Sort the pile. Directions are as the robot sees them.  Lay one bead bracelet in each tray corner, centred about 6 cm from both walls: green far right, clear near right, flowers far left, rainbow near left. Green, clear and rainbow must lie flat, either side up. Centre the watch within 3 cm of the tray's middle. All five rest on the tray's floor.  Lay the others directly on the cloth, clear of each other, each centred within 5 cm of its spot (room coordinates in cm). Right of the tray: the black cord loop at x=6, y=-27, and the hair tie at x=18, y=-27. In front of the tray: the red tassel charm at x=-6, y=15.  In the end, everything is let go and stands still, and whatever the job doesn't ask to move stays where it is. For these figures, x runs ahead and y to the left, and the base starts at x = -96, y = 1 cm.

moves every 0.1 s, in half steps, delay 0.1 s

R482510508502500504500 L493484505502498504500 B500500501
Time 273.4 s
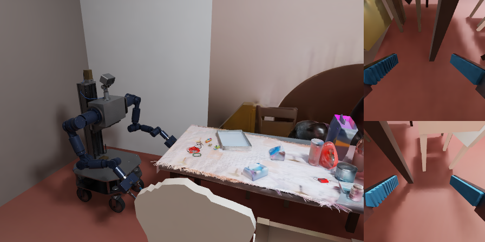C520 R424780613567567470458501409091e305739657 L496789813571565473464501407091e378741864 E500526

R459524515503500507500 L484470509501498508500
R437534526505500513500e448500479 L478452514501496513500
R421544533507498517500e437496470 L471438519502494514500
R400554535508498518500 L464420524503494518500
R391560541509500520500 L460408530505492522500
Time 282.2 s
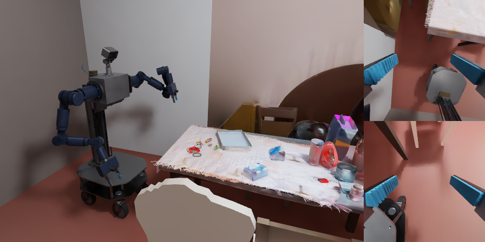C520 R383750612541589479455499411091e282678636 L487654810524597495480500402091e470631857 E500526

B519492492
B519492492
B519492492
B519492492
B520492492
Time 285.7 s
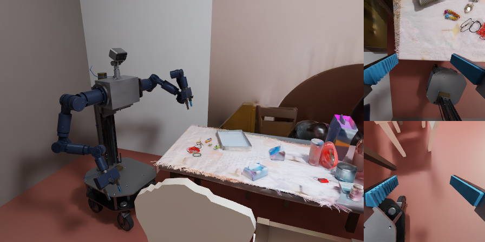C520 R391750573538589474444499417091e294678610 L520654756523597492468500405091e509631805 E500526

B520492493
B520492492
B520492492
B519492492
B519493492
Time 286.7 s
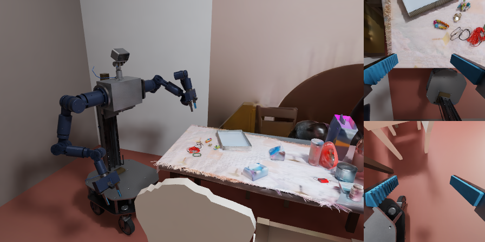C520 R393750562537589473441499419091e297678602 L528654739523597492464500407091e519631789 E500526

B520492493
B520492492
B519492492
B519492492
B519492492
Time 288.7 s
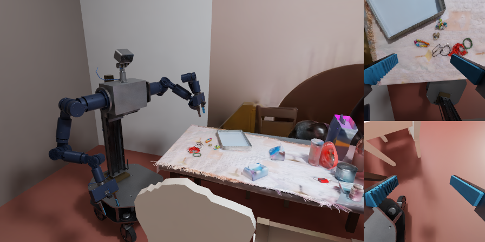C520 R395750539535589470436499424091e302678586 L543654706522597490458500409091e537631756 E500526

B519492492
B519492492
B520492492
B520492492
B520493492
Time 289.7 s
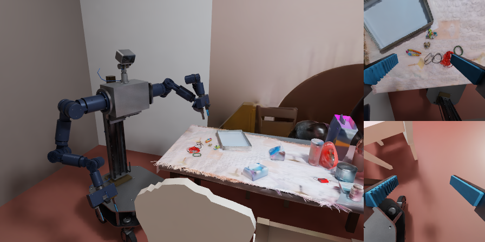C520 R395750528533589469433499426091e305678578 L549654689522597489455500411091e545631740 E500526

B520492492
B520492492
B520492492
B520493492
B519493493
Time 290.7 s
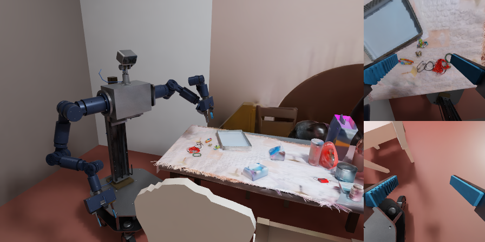C520 R395750516532589468430499428091e306678570 L554654672521597488451500413091e552631724 E500526

B511496496
B506498498
hold
hold
E729626
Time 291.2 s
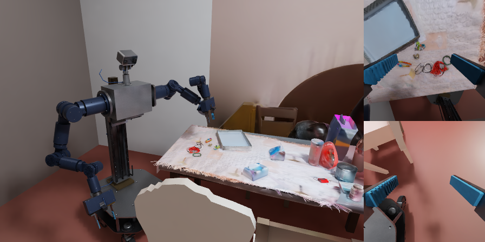C520 R395750514532589467430499429091e307678568 L556654669521597488451500413091e554631720 E509531

E729626
E687585
E617524
E545501
E508500
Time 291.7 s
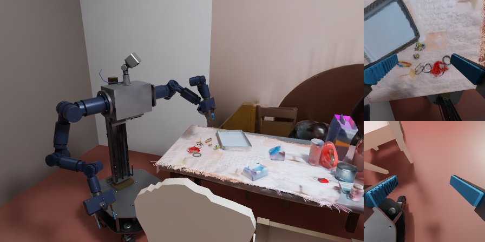C520 R395750514532589467430499429091e307678568 L556654669521597488451500413091e554631720 E545552

hold
hold
L502512500502512500460
L506524500504522500460
L510540500506532502466e501494558
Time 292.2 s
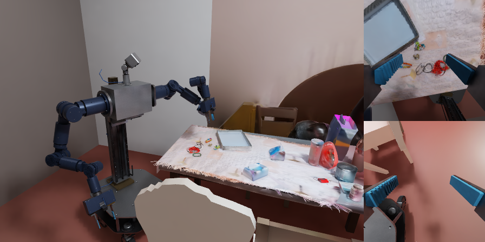C520 R395750514532589467430499429091e307678568 L556656669520597488443501418056e554632722 E546552

L514552500508544504484e501486572
L516558502510548504493
L514560500510548504500
L514562500510548504500e494504536
L514562502508548504500e494502530
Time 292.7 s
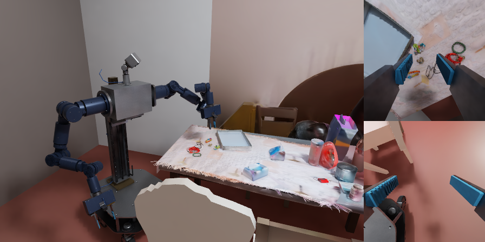C520 R395750514532589467430499429091e307678568 L560671668511599489412504452041e552633733 E546552

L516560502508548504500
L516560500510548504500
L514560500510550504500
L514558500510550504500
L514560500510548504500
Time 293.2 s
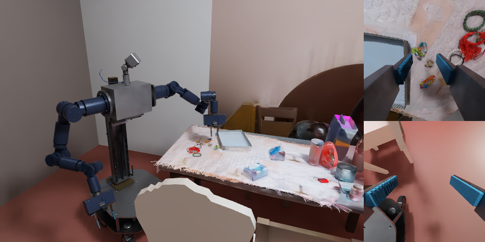C520 R395750514532589467430499429091e307678568 L564688669504600494400504499041e551635736 E546552

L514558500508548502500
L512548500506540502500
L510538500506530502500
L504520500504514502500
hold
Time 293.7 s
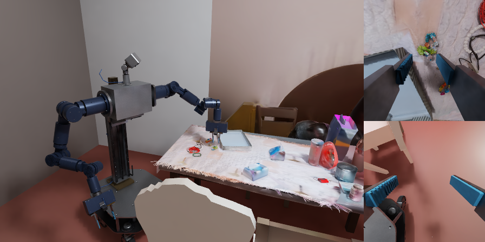C520 R395750514532589467430499429091e307678568 L567699669500600500405500531041e551636735 E546552

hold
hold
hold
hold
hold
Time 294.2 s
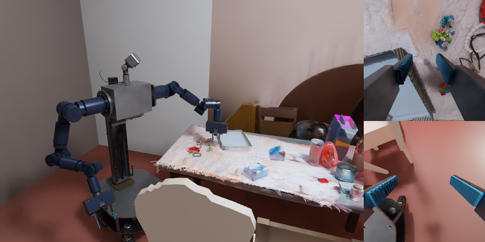C520 R395750514532589467430499429091e307678568 L567699669500600500405500531041e551638733 E546552

L482504488500498500500
L464510476500494500500
L448514465500492500500
L439518459500492500500
L448518465500494500500
L460514471500494500500
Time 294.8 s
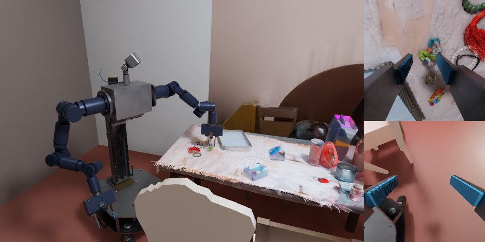C520 R395750514532589467430499429091e307678568 L555703660501600500403501523041e549642728 E546552

L474520482
L484526490
L492528498
L498528500
L500516500
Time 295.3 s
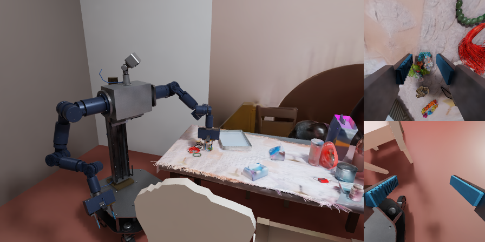C520 R395750514532589467430499429091e307678568 L551709658501600500402501521041e547647725 E546552

hold
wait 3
L500502500
hold
L500502500
hold
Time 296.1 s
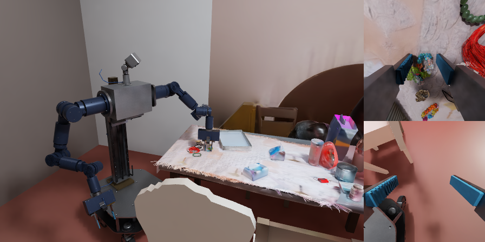C520 R395750514532589467430499429091e307678568 L551711658501600500402501522041e547647725 E546552

L500502500
L500504500
hold
L500502500
L500504500
hold
L500502500
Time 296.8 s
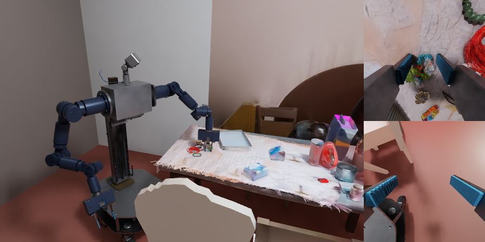C520 R395750514532589467430499429091e307678568 L551712658501600500402501522041e547648725 E546552

L500504500
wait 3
L500498500
L500496500
L500496500
hold
L500498502500500500460
L500498500500500500460
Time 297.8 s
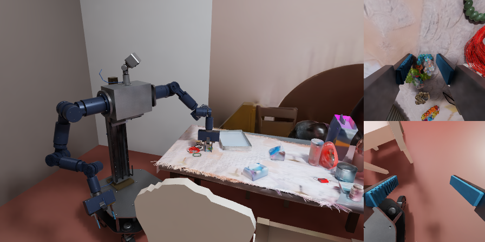C520 R395750514532589467430499429091e307678568 L551712658501600500402501522025e547648725 E546552

L500500500500500500476
L500498500500500500476
L500498500500500500476
hold
L500488500
L500478500
L500462500
L500450500
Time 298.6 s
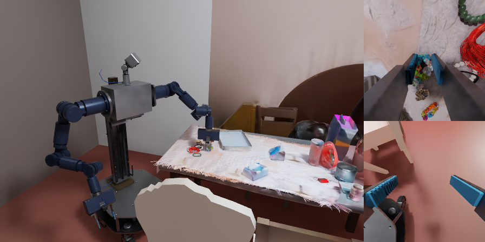C520 R395750514532589467430499429091e307678568 L551707658501600500402501522025e548646724 E546552

L502440498
L500434500
L500460500
L502488498
hold
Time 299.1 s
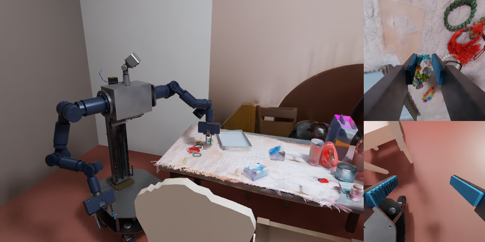C520 R395750514532589467430499429091e307678568 L551696658501600499402501522025e550641723 E546552

hold
L514500514500502500490
L528500528500504500490
L545498545500506500490
L557498557500508500490
L573498571500510500490
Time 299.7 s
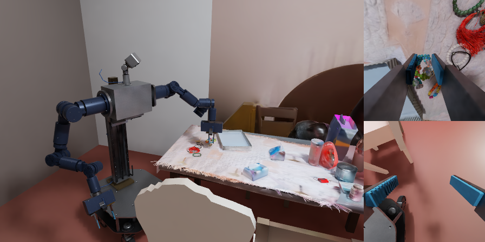C520 R395750514532589467430499429091e306678568 L560696666501600499404501527025e551637731 E546552

L585498581500512500490
L587498585502510500490
L587498587502510500490
L587498587500512500490
L589498585500512500490
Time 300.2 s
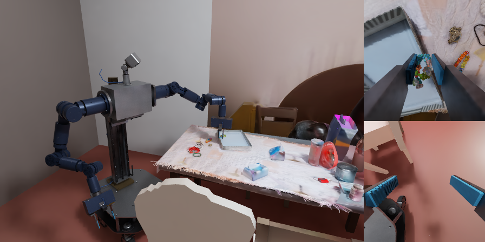C520 R395750514532589467430499429091e306678568 L583696688501600500408501540025e551628747 E546552

L587498585500510500490
L587496585500510500490
L587496585500512500490e500488504
L589496583500512500490e504492492
L581498575500508500490
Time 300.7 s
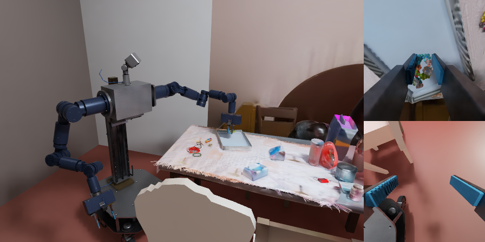C520 R395750514532589467430499429091e306678568 L606695712500600501414500551025e550622751 E546552

L575498569500508498490
L551524545
L530552524
L512556510
L504546500
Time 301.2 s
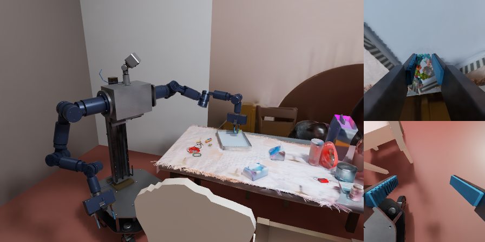C520 R395750514532589467430499429091e307678568 L618703723501600500416501554025e552623746 E546552

L500536498
L498530500
L498516500500500500516
L500504500500500502516
L500498500500500500510
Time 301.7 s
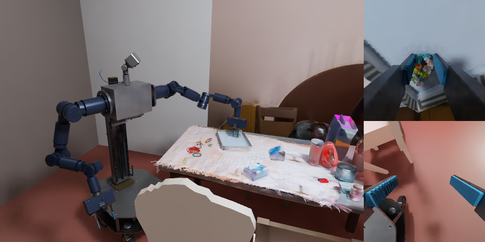C520 R395750514532589467430499429091e307678568 L617710723500600501416500554041e552625745 E546552

hold
hold
hold
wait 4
L502482500
L500464500
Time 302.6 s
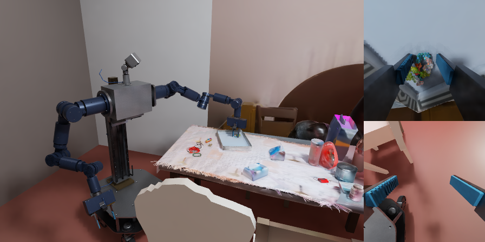C520 R395750514532589467430499429091e307678568 L617709723501600501416500555041e552624746 E546552

L498440498
L496422500
L458444489498502500500
L420472479498504500500
L392496483502506502505
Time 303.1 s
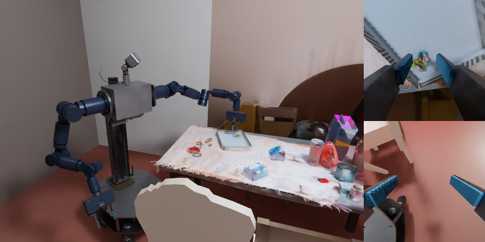C520 R395750514532589467430499429091e306678568 L609695719502600499417502555041e549620754 E546552

L384506481502504502505
L380512479502504502500e461512554
L382512479502506502500e462538538
L384512477
L388512477502504500500
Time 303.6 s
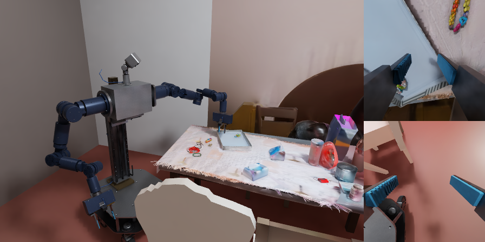C520 R395750514532589467430499429091e306678568 L579696711501600499418501558045e540623767 E546552

L404510479
L418506483500504500500
L440504487
L458504491
L480500496
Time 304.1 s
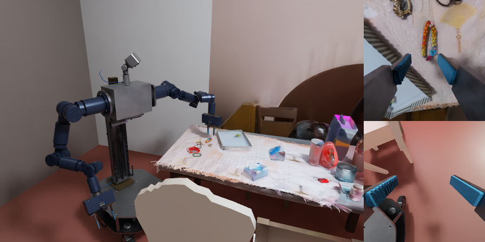C520 R395750514532589467430499429091e306678568 L560698706501600499420501560045e535630770 E546552

L494500500
hold
hold
L492516494
L484534488502502502500
L482538488
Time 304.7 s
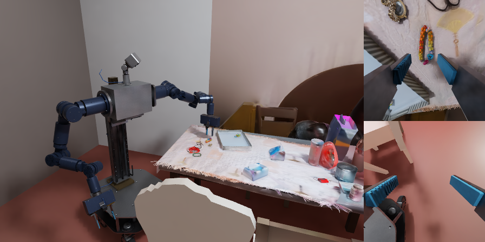C520 R395750514532589467430499429091e306678568 L557702706500600500420500560045e535631770 E546552

L486534490
L492530494
L496528498
L498526500
L500524500
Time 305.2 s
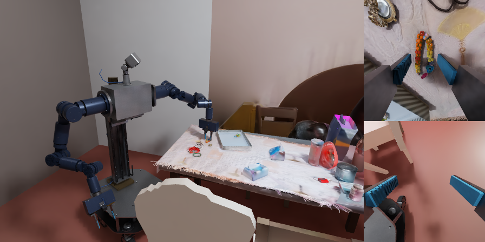C520 R395750514532589467430499429091e307678568 L556710704500600500420500561045e535632770 E546552

L500514500500500500460
L498504500500500500460
L500500500500500500472
L500498500500500500472
L500498500500500500472
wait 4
L500488500
L500478500
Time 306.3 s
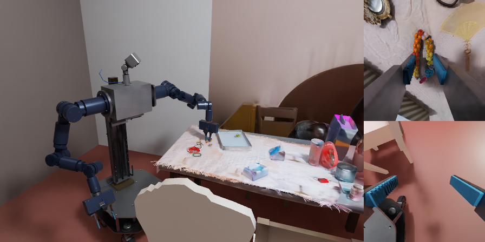C520 R395750514532589467430499429091e307678568 L556711704500600500420500560029e535633770 E546552

L500462500
L500448500
L500440500
L500434500
L502460500
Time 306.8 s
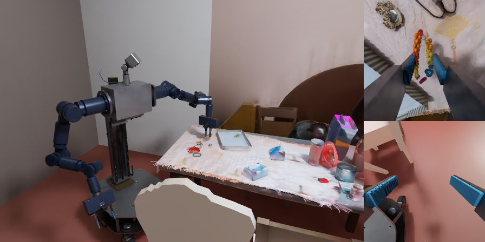C520 R395750514532589467430499429091e307678568 L555698704500600500420500560029e536629770 E546552

L502490498
hold
hold
hold
L520498512
L540498522
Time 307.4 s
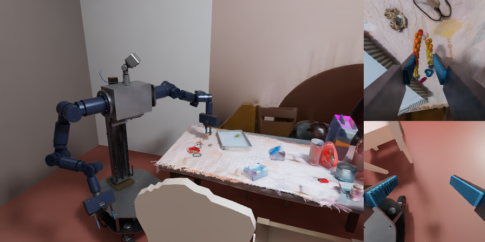C520 R395750514532589467430499429091e307678568 L557696705500600500420500561029e537628770 E546552

L566498535
L581498545
L595496553
L607496557
L605496555
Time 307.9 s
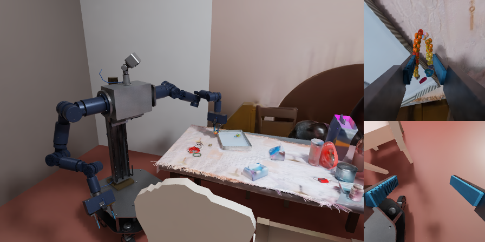C520 R395750514532589467430499429091e306678568 L580696718500600501420500561029e537627770 E546552

L599496553498498498490e518476488
L572522537e512494488
L544548521
L520554510
L506548502
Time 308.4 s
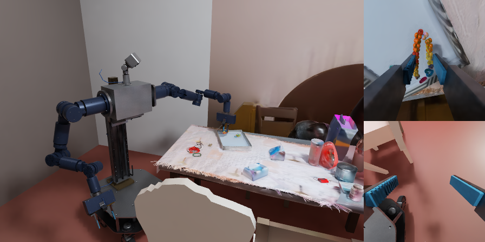C520 R395750514532589467430499429091e306678568 L596703726501600500420501560029e540625767 E546552

L500538500
L500530500
L500516500500500500518
L500504500500500500518
L500500500500500500512
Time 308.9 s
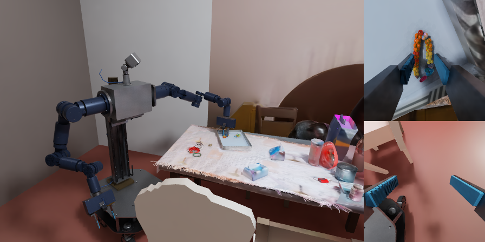C520 R395750514532589467430499429091e306678568 L595710726500600500420500560046e539628767 E546552

hold
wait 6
L500482500
L500466500
L500444500502498500500
L500428500500496500500
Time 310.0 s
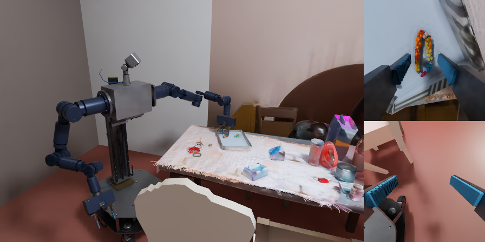C520 R395750514532589467430499429091e307678568 L596704727500600500420500560046e540626767 E546552

L478442474500492498500
L453464447500490500500
L437488431500490500500
L429502421500490500500
L425508417502490500500
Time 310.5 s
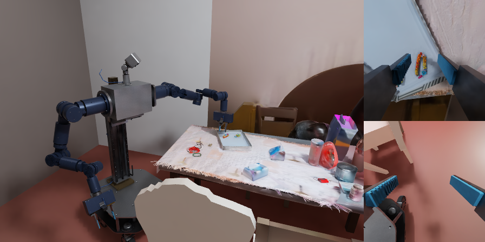C520 R395750514532589467430499429091e307678568 L583695713501600500414501551046e541624766 E546552

L427506417500490500500e518514470
L429504419500492500500e519528464
L429504419500490500500
L443502429498492500500
L453502441498494500500
